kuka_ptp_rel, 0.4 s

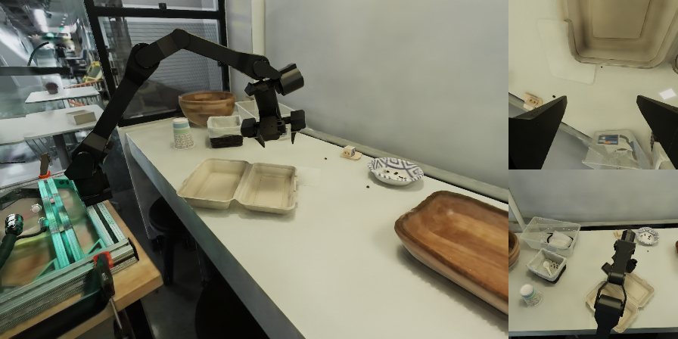R joints -25 130 109 -50 -13 119, 484 -186 110, 38 6 -92, -58 79 -18, 86. Camera -60 -685 392, 59 67 -45, 74 -67 -3

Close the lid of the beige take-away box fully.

PTP_REL {A1 -13.43, A2 10.14, A3 13.63, A4 -12.27, A5 -2.98, A6 -13.67}
GRIP(86.0)
